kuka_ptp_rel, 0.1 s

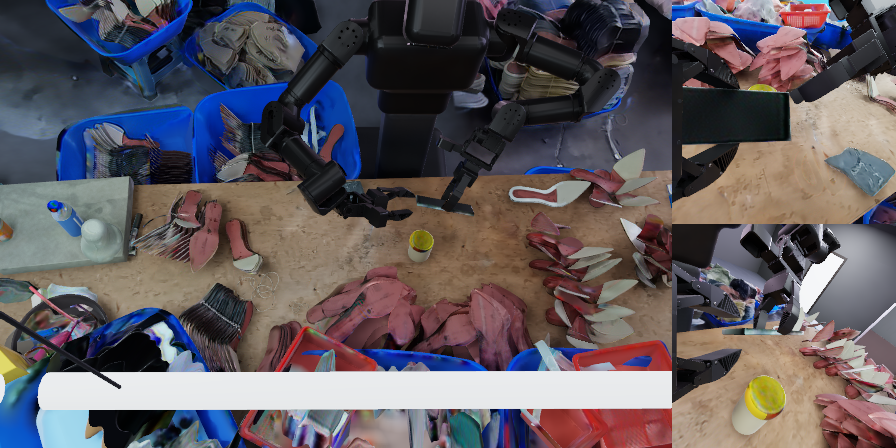R joints -50 -42 44 -95 -68 69 53, 397 -40 169, -25 89 -38, 65 -14 -74, 45. L joints -92 62 -109 -150 23 55 -5, 394 69 144, 54 -47 -70, -73 15 -67, 75. Camera 1235 -268 1668, -46 0 -89, 0 100 0

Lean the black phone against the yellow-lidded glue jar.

R: PTP_REL {A1 0.31, A2 0.75, A3 -0.04, A4 -0.14, A5 -0.55, A6 0.11, A7 -1.57}
R: GRIP(44.6)
L: GRIP(34.0)
